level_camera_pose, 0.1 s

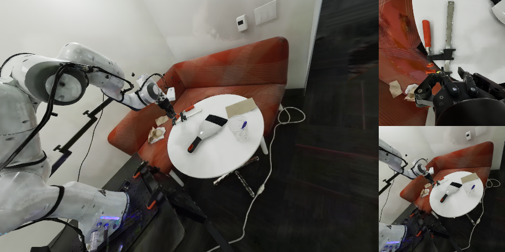R -395 510 689, 0 100 0, 14 0 -99, 50. Camera 574, -35 64 68, 88 48 0
R401628422500600500514500401050

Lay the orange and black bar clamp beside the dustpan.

R400634423500600500515500401051
